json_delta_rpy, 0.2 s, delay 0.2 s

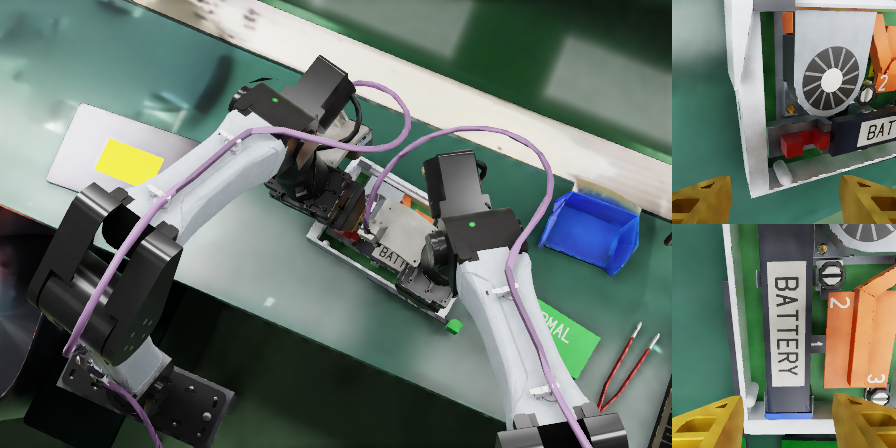R 269 -37 74, 1 16 -99, 99 -14 -1, 41. L 294 105 69, -3 -34 -94, -13 -93 34, 51. Camera 57 -7 1064, 22 9 -97, 39 -92 0

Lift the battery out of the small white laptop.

{"right": {"position": {"x": -0.9, "y": -0.2, "z": -0.9}, "rotation": {"roll": 0.0, "pitch": 0.2, "yaw": 0.1}, "grip": 0.43}, "left": {"grip": 0.54}}
